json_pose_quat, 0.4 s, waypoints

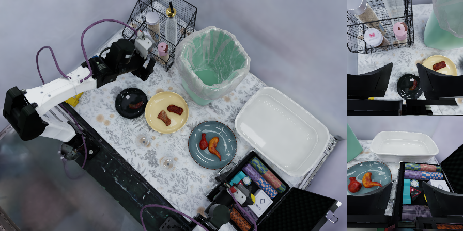R 327 -319 89, 98 -8 -16, -7 -99 11, 91. L 426 266 171, 78 -3 -63, -7 -100 -3, 72. Camera 188 -95 963, 18 16 -97, 66 -75 0
{"right": {"position": [0.327, -0.319, 0.089], "rotation": [0.062, 0.761, 0.009, 0.646], "gripper": 0.091}, "left": {"position": [0.426, 0.266, 0.171], "rotation": [0.002, 0.901, -0.036, 0.432], "gripper": 0.072}}

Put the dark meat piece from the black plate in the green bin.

{"right": {"rotation": [0.062, 0.760, 0.009, 0.647]}, "left": {"position": [0.321, 0.246, 0.129], "rotation": [0.043, 0.931, -0.180, 0.314], "gripper": 0.084}}
